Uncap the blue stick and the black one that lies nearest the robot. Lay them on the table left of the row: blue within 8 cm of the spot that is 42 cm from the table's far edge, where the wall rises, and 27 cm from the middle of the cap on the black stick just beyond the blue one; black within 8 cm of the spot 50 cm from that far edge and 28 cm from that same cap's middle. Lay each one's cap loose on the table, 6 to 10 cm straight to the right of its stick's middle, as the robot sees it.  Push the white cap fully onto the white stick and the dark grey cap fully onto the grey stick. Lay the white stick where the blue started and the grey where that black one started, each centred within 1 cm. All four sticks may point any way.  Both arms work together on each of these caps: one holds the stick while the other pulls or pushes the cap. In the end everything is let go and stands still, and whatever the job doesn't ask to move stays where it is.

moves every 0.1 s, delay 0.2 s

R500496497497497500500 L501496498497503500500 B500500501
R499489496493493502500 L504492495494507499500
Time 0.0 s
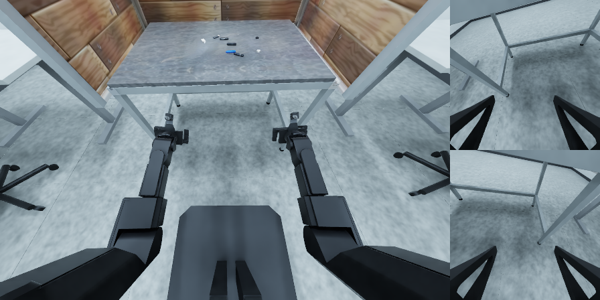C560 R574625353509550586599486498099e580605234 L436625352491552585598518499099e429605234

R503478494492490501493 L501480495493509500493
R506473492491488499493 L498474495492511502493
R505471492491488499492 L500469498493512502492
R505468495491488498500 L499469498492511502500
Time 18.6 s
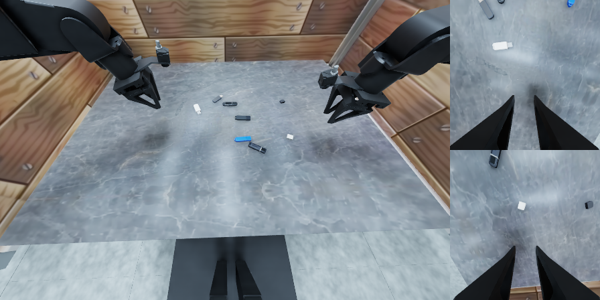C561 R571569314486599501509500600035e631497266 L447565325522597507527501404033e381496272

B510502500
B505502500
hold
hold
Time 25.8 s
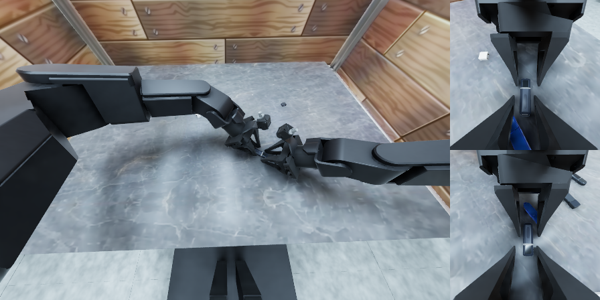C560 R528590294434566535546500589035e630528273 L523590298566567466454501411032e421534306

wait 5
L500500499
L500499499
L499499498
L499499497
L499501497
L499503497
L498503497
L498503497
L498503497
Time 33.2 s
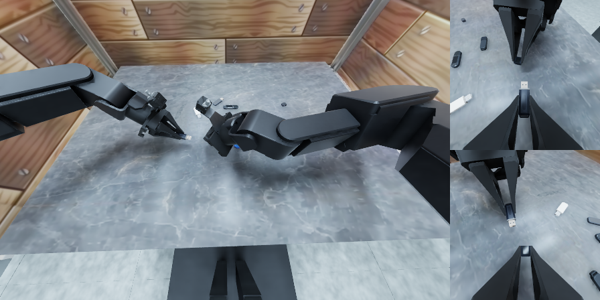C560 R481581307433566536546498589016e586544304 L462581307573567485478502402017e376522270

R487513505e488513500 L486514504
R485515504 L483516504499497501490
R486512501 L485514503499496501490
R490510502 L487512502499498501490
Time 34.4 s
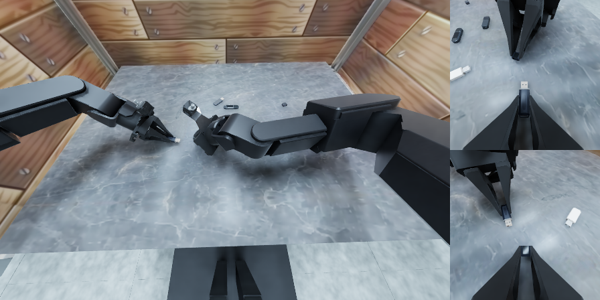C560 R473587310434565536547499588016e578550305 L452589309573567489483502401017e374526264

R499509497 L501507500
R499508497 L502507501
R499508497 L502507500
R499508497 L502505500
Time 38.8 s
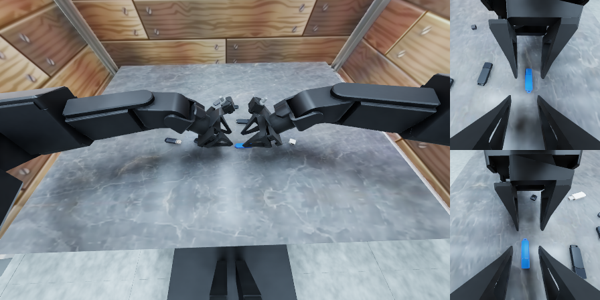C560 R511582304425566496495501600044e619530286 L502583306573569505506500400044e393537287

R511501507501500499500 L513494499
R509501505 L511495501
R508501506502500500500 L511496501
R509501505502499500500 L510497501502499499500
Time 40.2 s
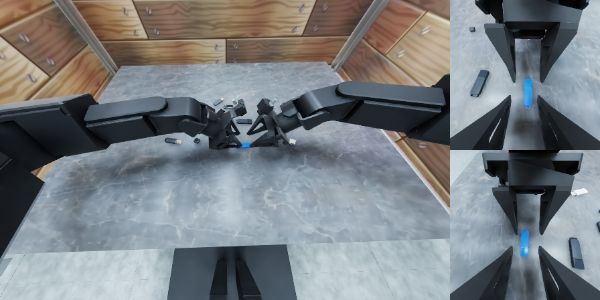C560 R516583305425566493491500600044e621529284 L509585306573568507510500400044e398542290

L501499501
hold
hold
hold
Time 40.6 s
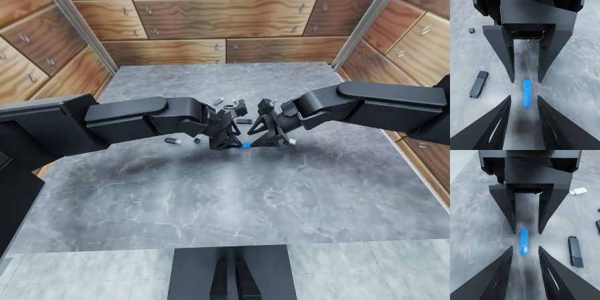C560 R517584305425566493491500600044e621529284 L510585305573568507509500400044e398542290

R500502500499501499490 L501501499500500499490
R499504499499502499490 L502502498500501499490
R499504496499503500495 L502505496500501500494
R498504493499502500500 L502506496
R499506490 L502506496
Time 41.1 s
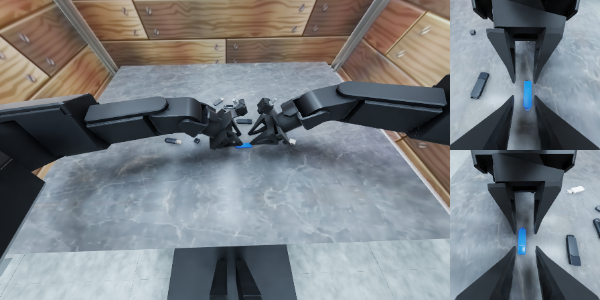C560 R517584307426567496494499600033e621529283 L510584306574567507509501400034e398542290

R498508490 L501507495
R498509492 L501510495
R498510493 L500513495
R498511493 L500515496
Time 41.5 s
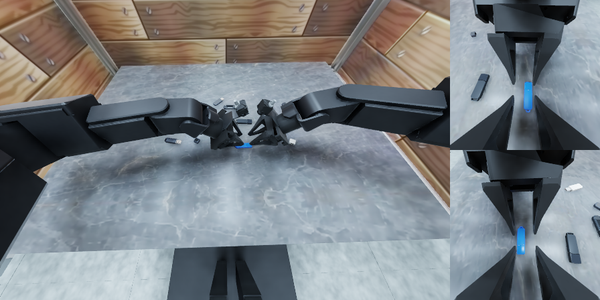C560 R517585307426567498496499600033e622530283 L511585306574566508509503400034e399543290

R498510493 L499513497
R498510495 L499513499
R498511496 L499514499
R498510496 L498513499
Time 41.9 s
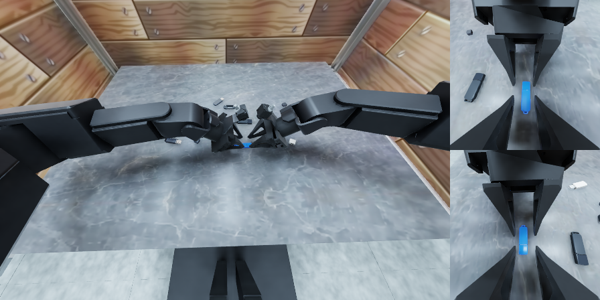C560 R517587306426567497495499600033e622531283 L511587305575566508508503400034e399544290

R497507495 L498510499
R497504495 L498507500
R496503495 L498507500
R496503495 L498507500
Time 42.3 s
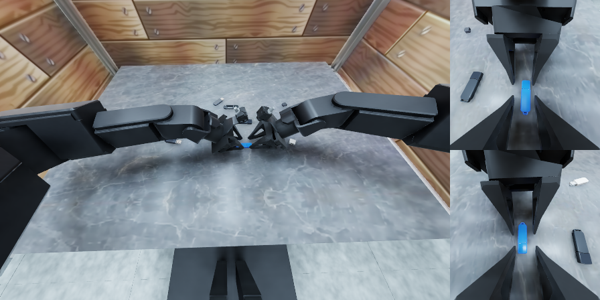C560 R518589306426567498496499600033e622532283 L511588305575566508508502400034e399545290

R497503496 L498507500
R498502497 L499505499
L499503499
hold
hold
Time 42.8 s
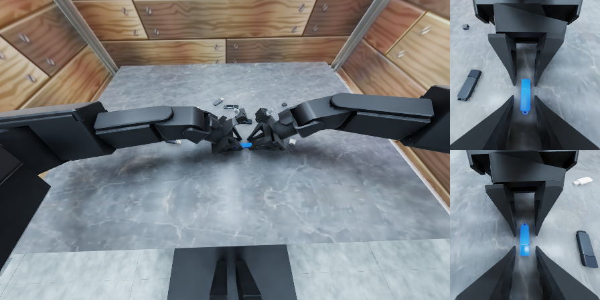C560 R517590305426567496495500600033e621533283 L511590305574566507509502400034e399546290

L498502499
L497502498
L496503499
L497503499
L497502500
L497502500
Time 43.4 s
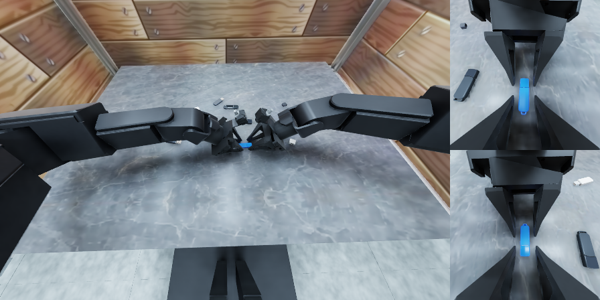C560 R517590305426567496495500600033e621533283 L511590304575566507508501400034e399546289

L497502501
L497502500
L497502500
L497502500
L497502500
L497501500
L498501500
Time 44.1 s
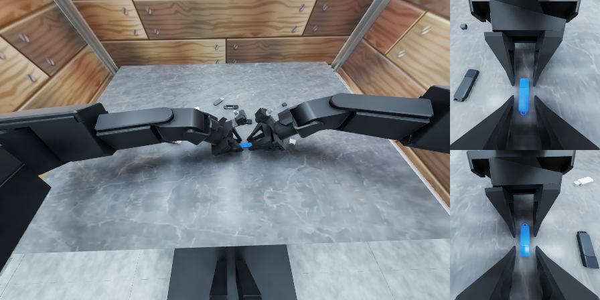C560 R517590305426567496495500600033e621533283 L511590304575566507508501400034e399546289

L498501500
L498501500
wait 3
R500500500500501500467 L499501500500500500466
R500500500500501500467 L499501500500500500466
R501500499500500500482 L499501503500500501481
R501499502500501500486 L501501501500500500485
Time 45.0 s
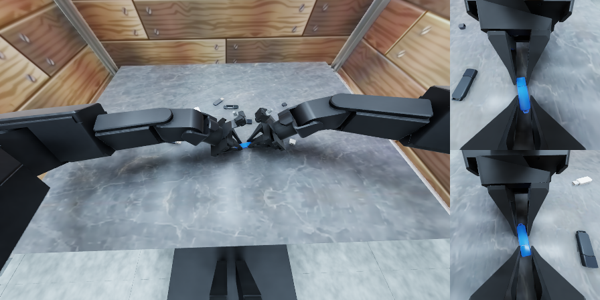C560 R517590305426567497496500600017e621533283 L510590303575566506508501400018e399546289

R501499502500501500486 L501501502500500500485
R501499501500501500486 L501501501500500500485
R501493502 L501495502
R500487502 L501489502
R503485502 L501485502
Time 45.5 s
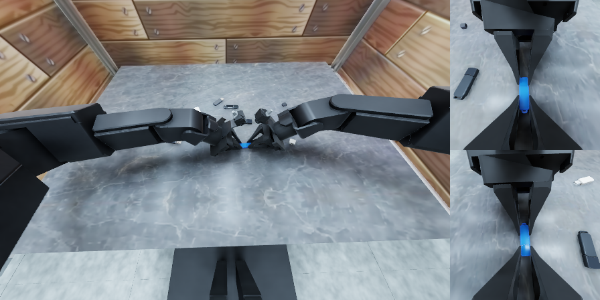C560 R517590304426567496496501600015e621533283 L510590304575566507508501400016e398546289

R505483502 L502483501
R511484506 L502484503
R515487507503500501490 L501488503
R513490507 L500491504
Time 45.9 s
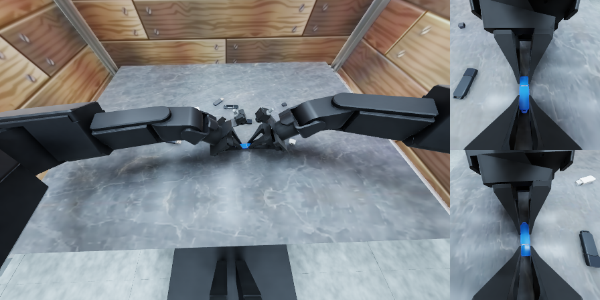C560 R517588303426567495496503600015e622532283 L510589302574567506508500400015e398545289

R509491508503501500490 L501492505
R507491507 L503491504
R510492507 L504491503
R510493508 L504491503
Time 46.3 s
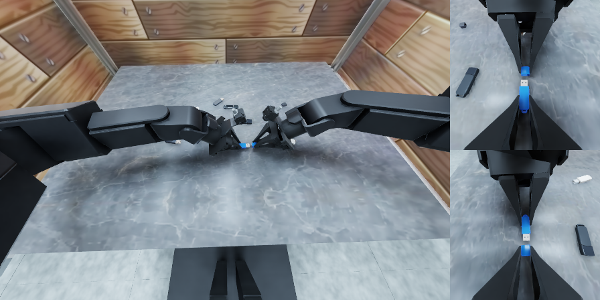C560 R521587303426567494495503600015e624530280 L509589302573568506508500400015e398545289

R510493508 L504492503
R510493509 L503494502
R509493510503502500490 L503496500
R505494510503502500490 L502498500
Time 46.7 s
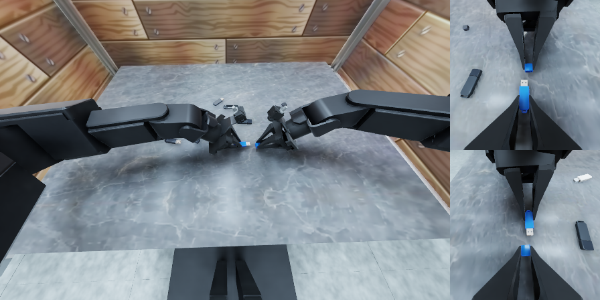C560 R524587302426567494494503600015e626529278 L509587303574567507508501400015e398544289

R503494509 L502498499
R502494508
R502494508
R502494507
R502495506
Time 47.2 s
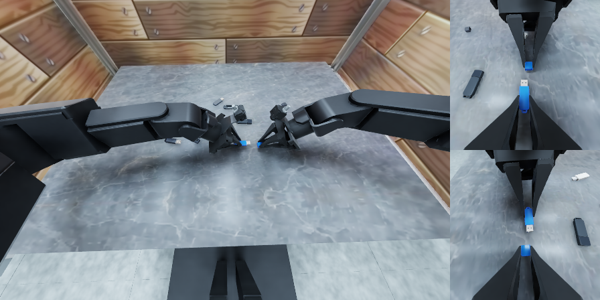C560 R525587303426567495495503600015e627529277 L509587304574567507508501400015e398544289

R502498503
R501499502
hold
hold
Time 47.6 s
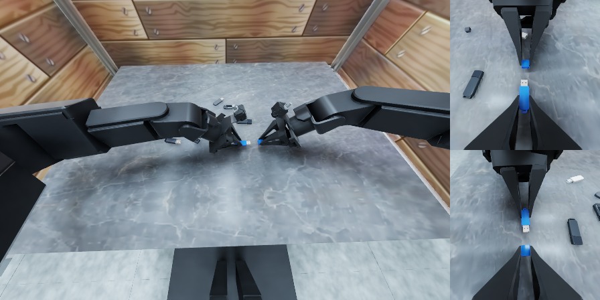C560 R525585305426567496496501600015e627528277 L510587304574567507508501400015e398543289

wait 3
R490494504 L488493504
R479488508 L477486509
R467489509 L464488519
R463496509500497501490 L458496521501497502490
R468501507 L461503520500496502490
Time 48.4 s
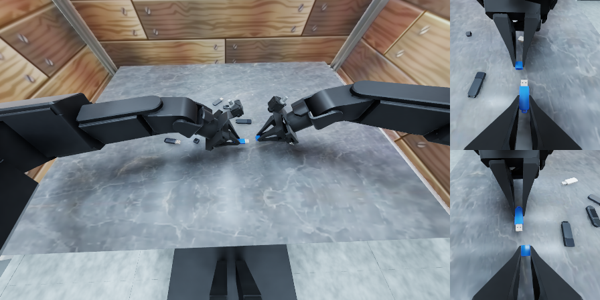C560 R522583308426568498498500600015e624527280 L506582304575566504505501400015e395540288

R468500509 L461504521500496502490
R467500509 L460504521500497502490
R468500508e476512520 L461504522500496502490e482494480
R468500508e475513518 L460504523500495502490e482495479
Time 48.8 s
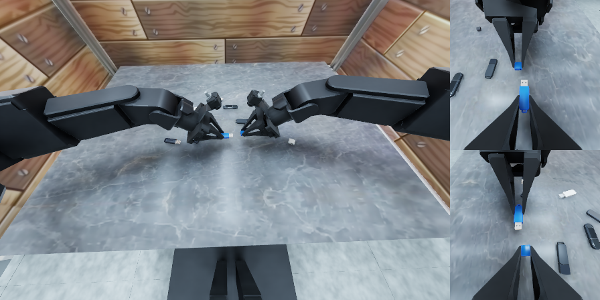C560 R510583312426568498496499600015e616530289 L494581308575566503504501400015e387535281

R466501509 L459505521500495501490
R468505505497499501490 L459509517498496501490
R468505504497499501490 L458508518499496502490
R468505508 L457507520500496502490
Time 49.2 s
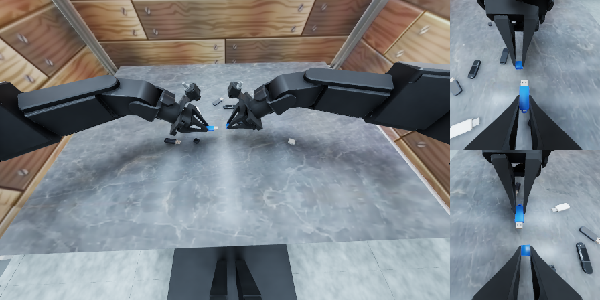C560 R498581318426568499496497600015e606532297 L481580314575566504504502400015e381532275

R468504507 L459506519500495502490
R467505506 L457508522500495503490
R469507507 L458509520501496502490
R470508507 L459510521501495502490
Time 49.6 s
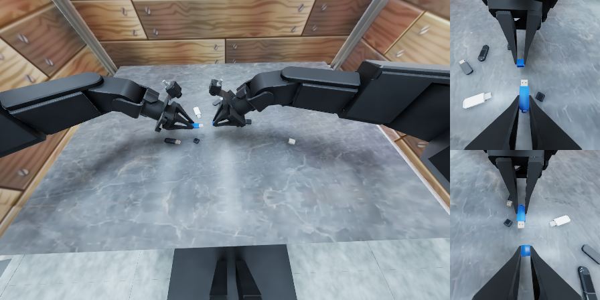C560 R487582321426567498496498600015e595534303 L469581318575566503504500400015e378529271

R481506502e482511506 L469508513499496502490
R485510500e486512503 L475511510499496502490
R485511501 L477512508500497502490
R484518497 L476514508500497502490
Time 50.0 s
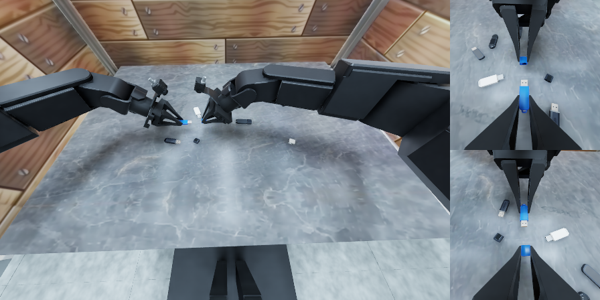C560 R478582325426567499496498600015e586536307 L460583323575566504505501400015e377528269

R485517494497499500490 L478513507499497502490e497507493
R489515496 L480513504498496502490
R493516494 L486515502498497501490
R495518492 L490515500
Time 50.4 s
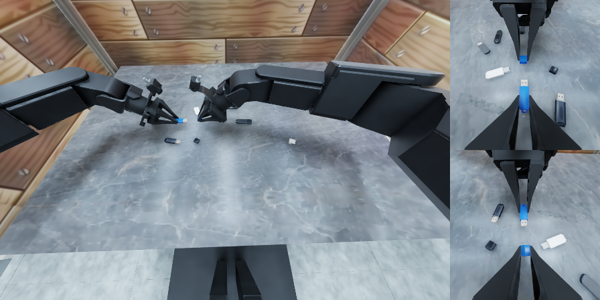C560 R474583328425567499497498600015e583537308 L455585326575566506506502400015e376529268

R497519490497498499490 L492515500
R496519489497498499490 L493515498
R496517491 L494513498
R496517489 L495513499
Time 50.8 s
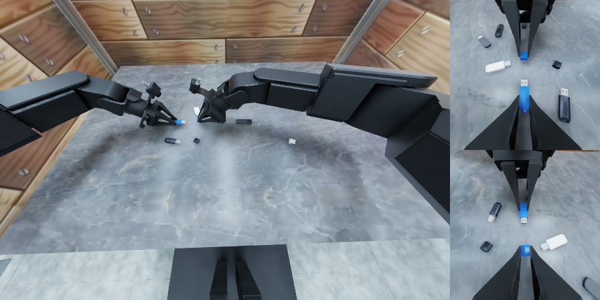C560 R473586329425566499497498600015e582538308 L453587327575566506507502400015e376531268

R496515490 L495511499
R496513489 L496509499
R496511490 L497508498
R496511489 L497508499
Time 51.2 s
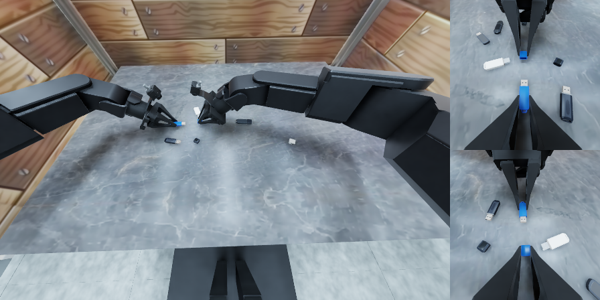C560 R473587329425566499498498600015e581539307 L452589327575566507507502400015e376532268

R496511489 L497508498
R496511489 L497508498
R496509491 L497506499
R498504496 L498503500
R499501499 L498502500
